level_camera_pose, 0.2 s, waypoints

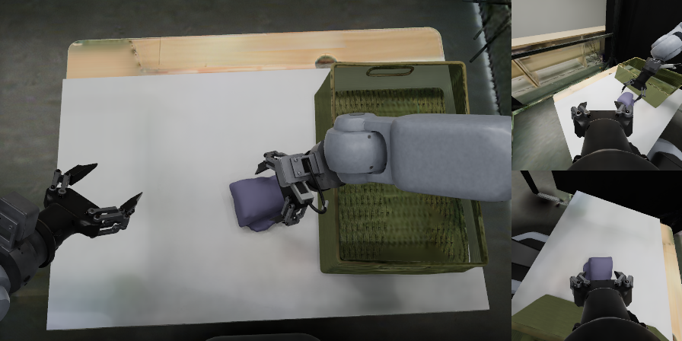R 16 1044 297, -45 89 2, -30 -17 94, 88. L -212 856 269, 41 64 65, 84 0 -54, 86. Camera 1088, 0 95 32, 100 0 0
R504761324455589502470483594088 L447714317541564565584500446086

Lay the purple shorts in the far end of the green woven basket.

R502764325455589502470483594048
